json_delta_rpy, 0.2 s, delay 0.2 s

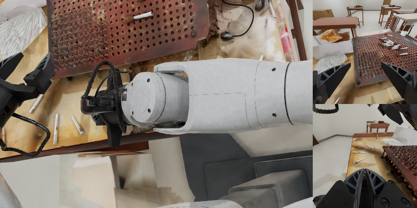R 240 236 51, 11 88 -45, 99 -13 0, 5. L 356 312 145, 78 -20 -59, -26 -97 0, 90. Camera 110 -236 709, 16 45 -88, -13 -88 -47

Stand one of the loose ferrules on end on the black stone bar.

{"right": {"position": {"x": 0.2, "y": 0.0, "z": -5.9}, "rotation": {"roll": 0.1, "pitch": 0.1, "yaw": 0.4}, "grip": 0.05}}
